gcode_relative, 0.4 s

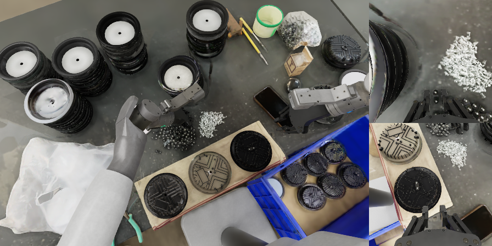R 354 -174 141, 17 57 -80, 96 -27 1, 20. L 530 33 15, 10 -57 -82, -99 -17 0, 20. Camera 267 159 790, 30 -12 -95, -41 -91 -1

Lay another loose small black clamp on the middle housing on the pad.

T1 G91 G1 X0.0 Y0.0 Z0.0 A0.0 B0.0 C0.0 S20.2
T2 G91 G1 X-1.2 Y-0.1 Z-1.9 A0.0 B0.0 C0.0 S0.0
